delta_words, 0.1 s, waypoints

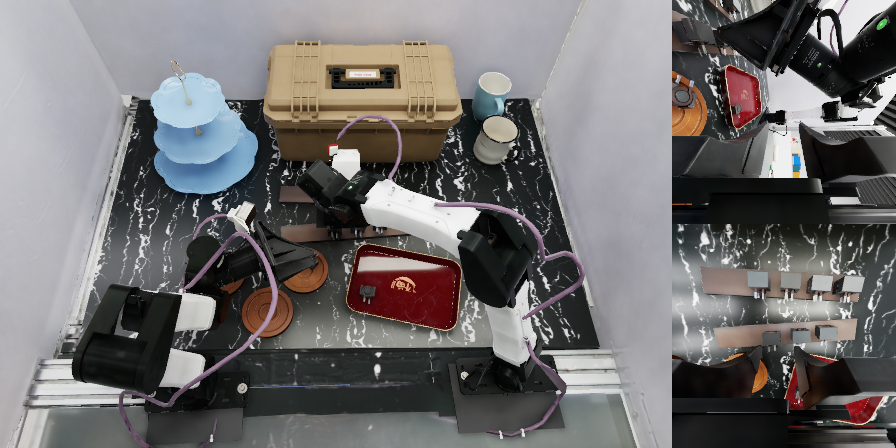R 13 860 503, 0 81 58, 100 -1 3, 52. L -59 792 377, 90 3 44, 5 -100 -5, 49. Camera 946, 0 87 49, 100 0 0

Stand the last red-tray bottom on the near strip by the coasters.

R right 24 up 8 near 63 cw 4 tipleft 2 open 1 L left 13 down 16 near 5 tipaway 3 ccw 6 tipleft 12 open 1
